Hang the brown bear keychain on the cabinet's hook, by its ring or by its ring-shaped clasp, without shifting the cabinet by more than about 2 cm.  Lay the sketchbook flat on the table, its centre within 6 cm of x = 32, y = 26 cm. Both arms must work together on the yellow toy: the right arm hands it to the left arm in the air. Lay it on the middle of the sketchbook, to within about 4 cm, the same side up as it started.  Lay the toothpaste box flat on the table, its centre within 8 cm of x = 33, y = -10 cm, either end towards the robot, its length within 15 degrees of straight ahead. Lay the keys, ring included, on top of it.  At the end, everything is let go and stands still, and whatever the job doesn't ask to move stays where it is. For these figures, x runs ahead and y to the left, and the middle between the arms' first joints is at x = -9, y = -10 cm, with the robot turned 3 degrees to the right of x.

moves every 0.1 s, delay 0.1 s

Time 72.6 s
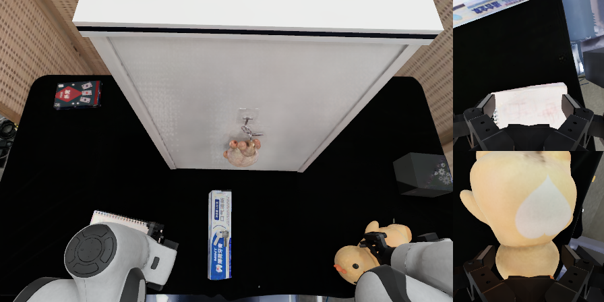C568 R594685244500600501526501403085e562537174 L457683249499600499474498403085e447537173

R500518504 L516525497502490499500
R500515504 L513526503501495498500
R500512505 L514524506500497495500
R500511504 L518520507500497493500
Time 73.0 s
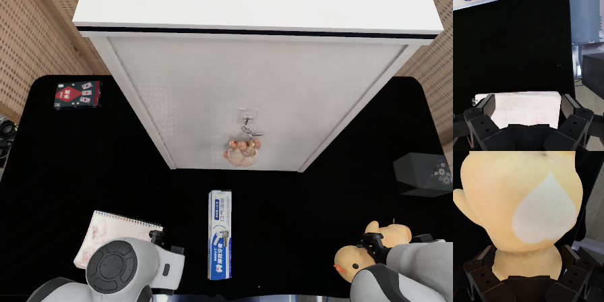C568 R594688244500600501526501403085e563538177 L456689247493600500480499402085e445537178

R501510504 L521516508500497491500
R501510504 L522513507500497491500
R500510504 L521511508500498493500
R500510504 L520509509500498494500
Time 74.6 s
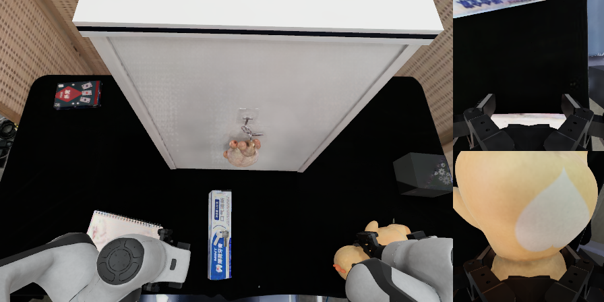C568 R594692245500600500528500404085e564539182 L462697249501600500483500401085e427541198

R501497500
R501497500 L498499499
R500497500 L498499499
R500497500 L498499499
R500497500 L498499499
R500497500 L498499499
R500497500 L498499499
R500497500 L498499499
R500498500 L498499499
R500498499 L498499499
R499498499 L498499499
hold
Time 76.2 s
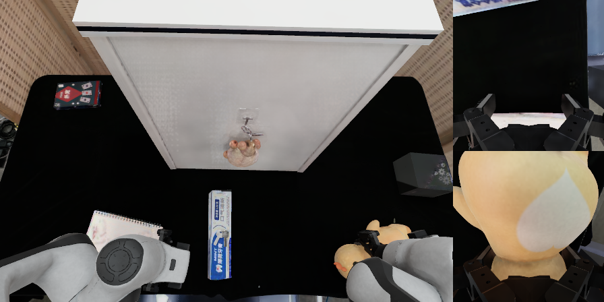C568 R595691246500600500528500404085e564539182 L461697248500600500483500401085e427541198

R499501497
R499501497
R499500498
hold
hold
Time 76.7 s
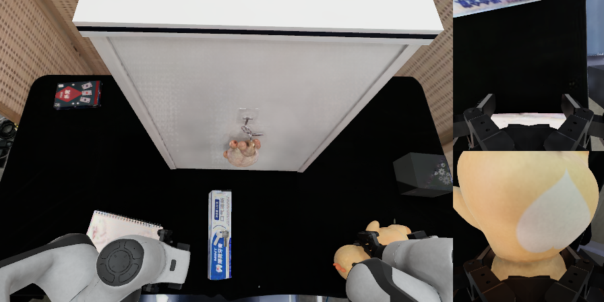C568 R594691245500600500528500404085e564539182 L461697248500600500483500402085e427541198

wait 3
L500506501
L500513501
L501514500
L504515500
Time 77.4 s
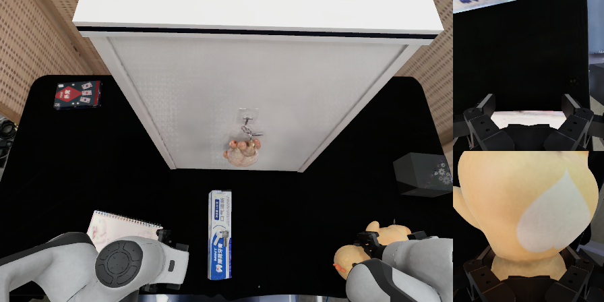C568 R594691245500600500528500404085e564539182 L459698248499600501482501402085e426541199

L502513502
L497510505
L491510506499500499500
L488510506
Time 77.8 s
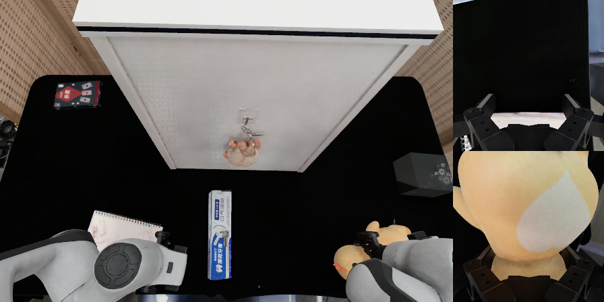C568 R594691245500600500528500404085e564539182 L458700248500600501482500402085e425542202

L486510504499503499500
L486511503499504499500
L485510502499505499500
L483509501498506500500
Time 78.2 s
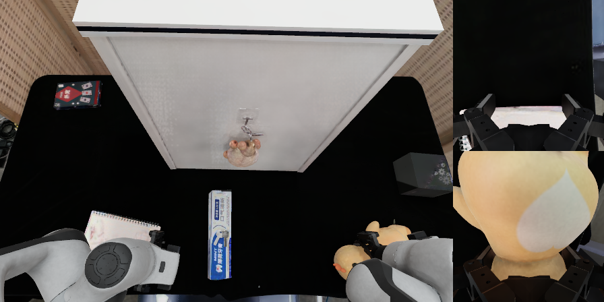C568 R594691245500600500528500404085e564539182 L454701248500600502480502402085e423543202

L480508500498506500500
L477508500498506500500
L474506499498506500500
L472504498498506501500
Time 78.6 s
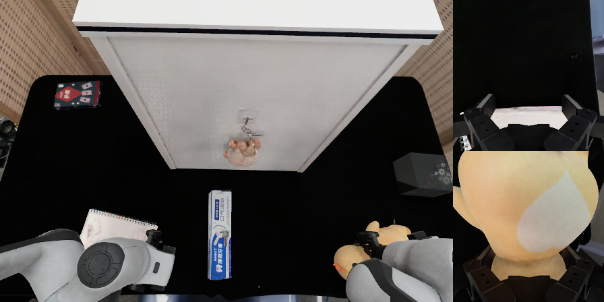C568 R594691245500600500528500404085e564539182 L452701249501600502476502403085e422543203

L469503498498507501500e484501497
L465504498497508501500
L466505498498507501500
L471507497498507502500
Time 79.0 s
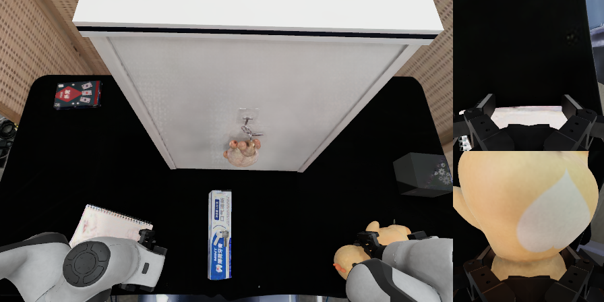C568 R594691245500600500528500404085e564539182 L445701249502600502471502404085e419543202

L475508497498507502500
L474509497498508502500e486505505
L469508498498509502500
L469508499497508501500
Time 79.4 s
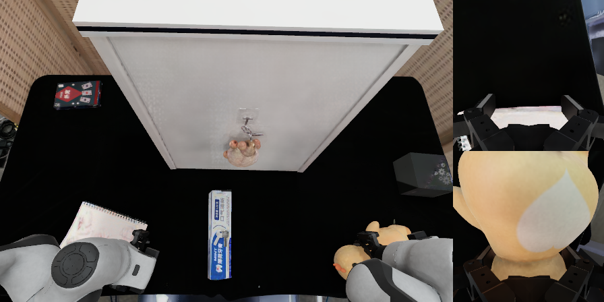C568 R594691245500600500528500404085e564539182 L442701249501600502467503406085e417543201

L470508500497506501500
L471508500497506501500
L473508501497505501500
L474506501497504501500e486504501
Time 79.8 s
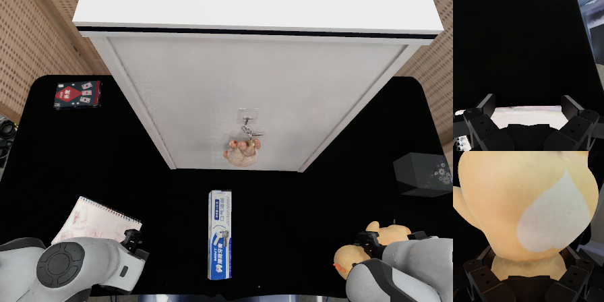C568 R594691245500600500528500404085e564539182 L437701250501600503462503408085e415543200

L472506501497505502500
L474507502497503501500
L478507502497503501500
L480506503497502501500
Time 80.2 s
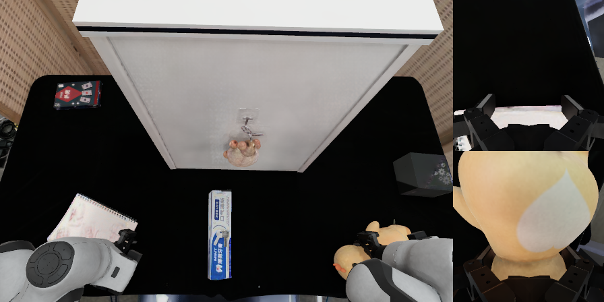C568 R594691245500600500528500404085e564539182 L432701250501600503459503409085e413543199

L479505503497503502500e487504502
L480505503497503502500
L484505503497502501500
L490505503497501501500
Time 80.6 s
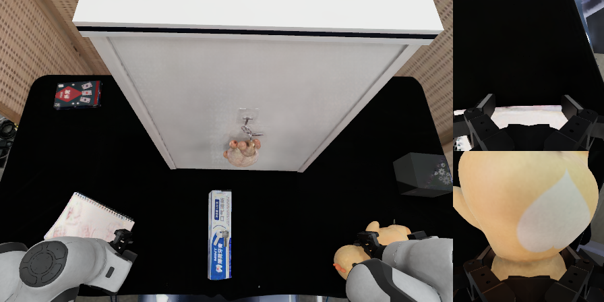C568 R594691245500600500528500404085e564539182 L429701250501600503457503410085e412543199

L492506503497501501500
L500500500500500500500
hold
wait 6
R500500500500501500460
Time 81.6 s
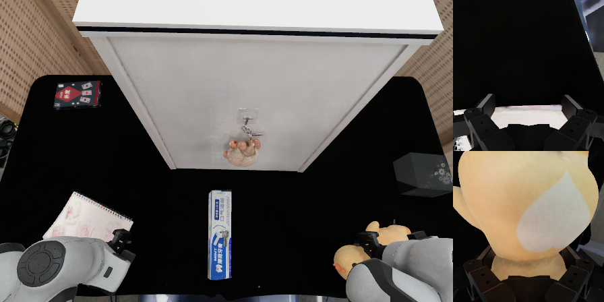C568 R594691245500600500528500404085e564539182 L429701250501600503457503410085e412543198

R500500500500501500460
R500501500500500500460
R500502499500500500460
R500502499500500500460
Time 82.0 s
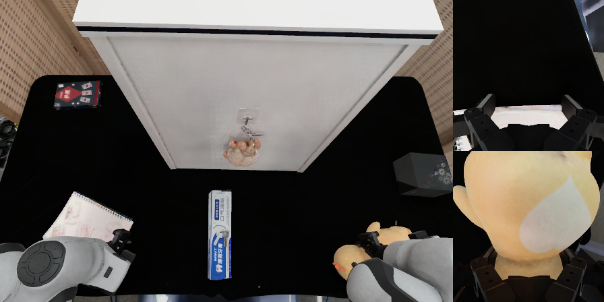C568 R595691245500600500527500404075e564539181 L429701250501600503457503410085e412543198

R500502499500500500460
R500502499
R499502499
R499502499
R499502499
R499487499
R499472499
R498457499
R500458501
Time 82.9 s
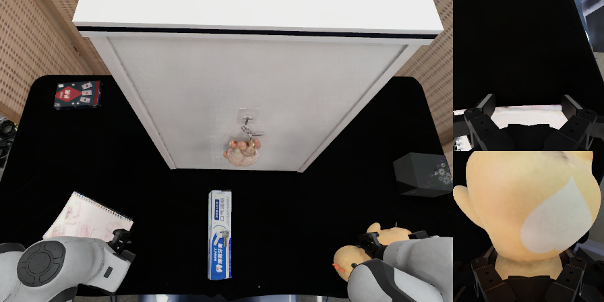C568 R594688245500600498528499404074e563538178 L429701250501600503457503410085e412543198

R493453502502497499490
R485452501502494499490
R479454500501493500490
R467459500501489500490
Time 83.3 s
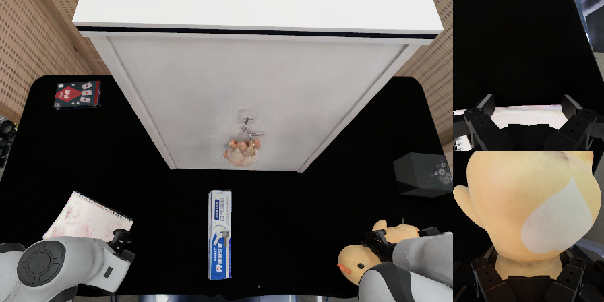C568 R592677245500600499532499405074e560536167 L429701250501600503457503410085e412543198

R458465500502486500490
R451471499502483500490
R447476498502482500490
R447479498501482500490
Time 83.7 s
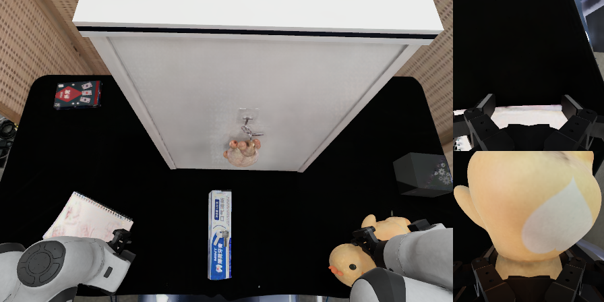C568 R580669247501600499543499410073e556535158 L429701250501600503457503410085e412543198

R448480498502482501490
R461484498502486501490
R461485499502484502490
R458486500501481502490
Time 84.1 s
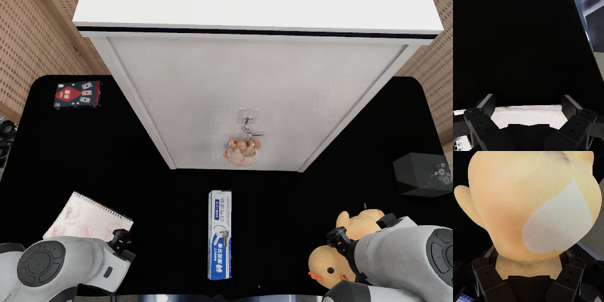C568 R569666247502600499555498416073e554535153 L429701250501600503457503410085e412543198

R463488500501483502490 Le494501499
R460488501501480503490 Le494501499
R458488502501476503490
R454488503501473503490 L502487498
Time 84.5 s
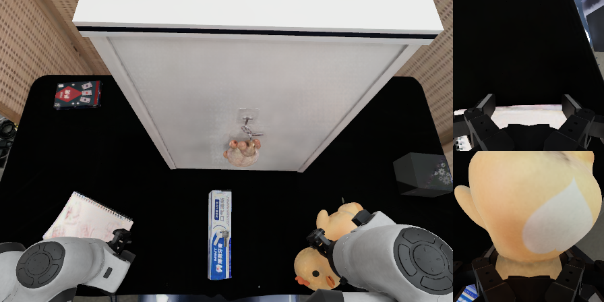C568 R558664247503600499570497429073e554535150 L429701250501600503457504410085e411542197

R450487505501471503490 L505473497498500501500
R461488504501479503490 L504474495e537481463
R459488506500478503490 L499466491496502503500e508483447
R457488507500477503490 L495461487495502503500e481490435
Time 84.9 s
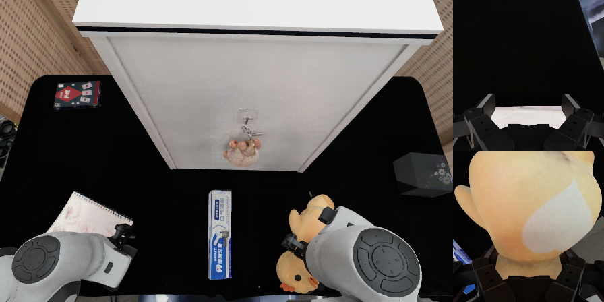C568 R546663248503600500584497447073e554535150 L433695253504600505458506409085e412541192

R465490506500481504490 L493468486494502503500e476494444
R459491507500480504490 L495461493494502499500e456501438
R456492507499477503490 L498453501495502495500e441508435
R463493507499481503490 L500457506497502494500e444510444
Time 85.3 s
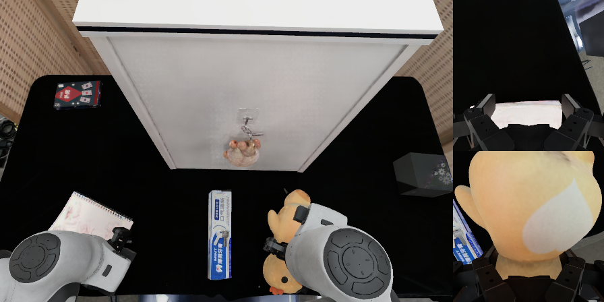C568 R537661249503600501593498464073e554535150 L432690249500600497457498410085e408539182

R458494508498479503490 L500457514497502489500
R454494509498477503490 L501462515496503486500
R449494509498473503490 L503467514493504484500
R445495509498471503490 L506469515492504482500
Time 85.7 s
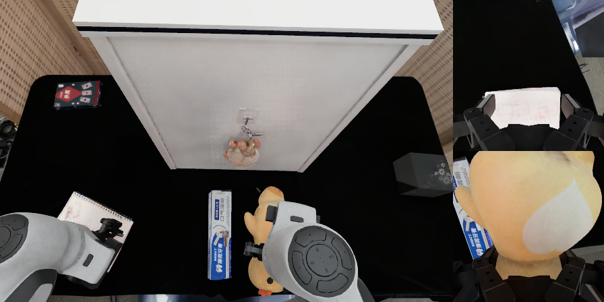C568 R528660250503600501598498481073e553535153 L430680254507600496457500410085e397542172

R443495508498471503490 L506471516491504481500
R442495508498471503490 L507473516490504481500
R455496507498479502490 L509480512492504485500
R455496507498479502490 L509481512492504485500
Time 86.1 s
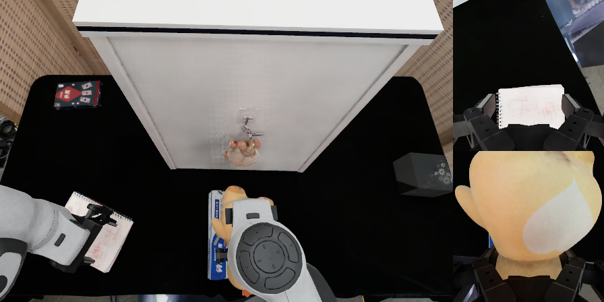C568 R514660251502600502600497507073e551535157 L429671259522597490456500410085e386547169

R454496507498478502490 L509481512492505485500
R459496507498481502490 L508484510492505487500
R454496506498479502490 L507481513492505486500
R451497506498477502490 L507479514491504485500
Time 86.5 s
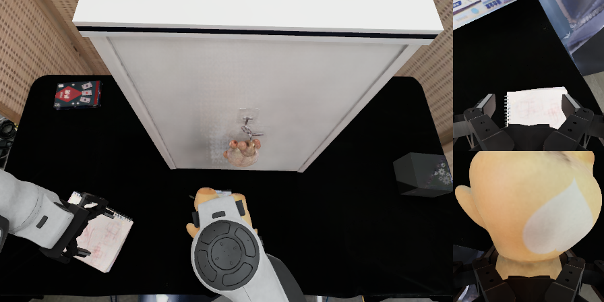C568 R501660252502600502596497527072e548535162 L429666263533593483454500411085e380551171

R459497505498480502490 L507482512492504487500
R456497505498479502490 L507480514492504486500
R453497505498476501490 L507479515492504484500
R461497505498480501490 L508483512493504486500
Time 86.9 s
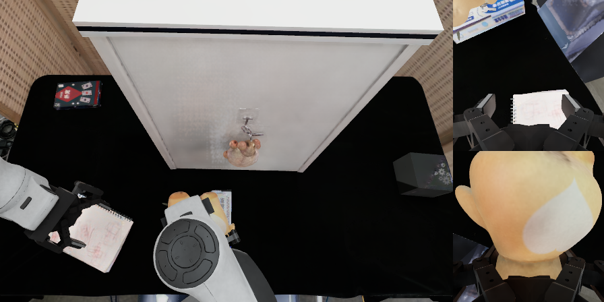C568 R490660253501600502589498546072e545536167 L428660267542588477452500412085e377555175

R459497505498480501490 L507482513493504486500
R462497505498481501490 L507482512493504486500
R463497505498481501490 L508482512492504486500
R471497505499485501490 L508487509494504489500
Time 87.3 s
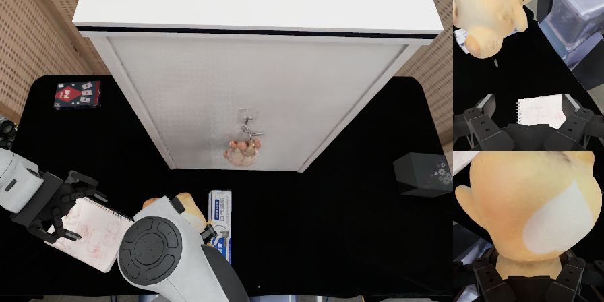C568 R482660253501600501581499558072e543537170 L428656270549583472452500413085e374558178

R474497505499486500490 L508489509495504490500
R477497505499487500490 L509490507495504491500
R479497505499488500490 L508490506495504491500
R480496504499489500490 L508491506495503491500
